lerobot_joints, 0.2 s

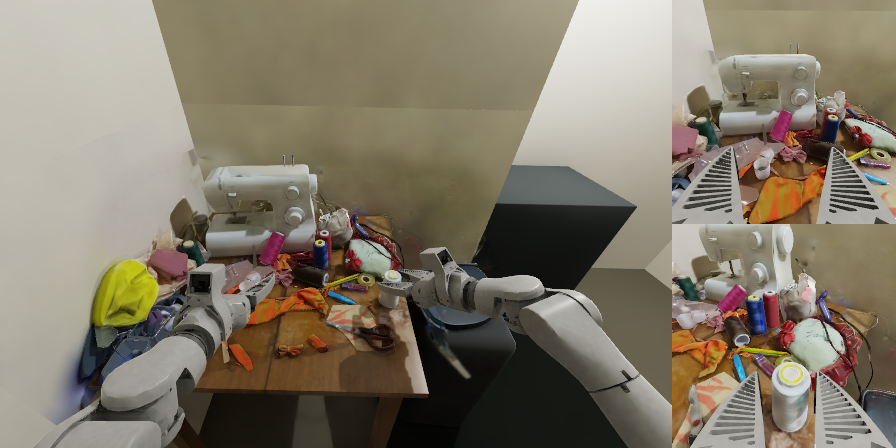R joints -55 -36 -5 -119 23 -48 23, 584 -141 100, 67 49 -55, 60 -80 1, 71. L joints 87 0 0 -155 0 51 0, 491 228 194, 92 0 -39, 0 -100 0, 119. Base. Camera 50 23 661, 82 -1 -57, 0 -100 2
{"right_j1.pos": -55.1, "right_j2.pos": -35.6, "right_j3.pos": -4.5, "right_j4.pos": -118.9, "right_j5.pos": 22.7, "right_j6.pos": -47.5, "right_j7.pos": 23.4, "right_grip.pos": 59, "left_j1.pos": 86.6, "left_j2.pos": 0.0, "left_j3.pos": 0.1, "left_j4.pos": -155.2, "left_j5.pos": 0.3, "left_j6.pos": 51.5, "left_j7.pos": -0.3, "left_grip.pos": 99, "forward.pos": 0.0, "left.pos": 0.0, "turn_left.pos": 0.0}

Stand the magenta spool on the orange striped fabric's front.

{"right_j1.pos": -55.5, "right_j2.pos": -36.0, "right_j3.pos": -3.2, "right_j4.pos": -120.8, "right_j5.pos": 23.5, "right_j6.pos": -49.3, "right_j7.pos": 23.4, "right_grip.pos": 61, "left_j1.pos": 86.6, "left_j2.pos": 0.0, "left_j3.pos": 0.1, "left_j4.pos": -155.2, "left_j5.pos": 0.3, "left_j6.pos": 51.5, "left_j7.pos": -0.3, "left_grip.pos": 99, "forward.pos": -0.1, "left.pos": 0.0, "turn_left.pos": 0.0}
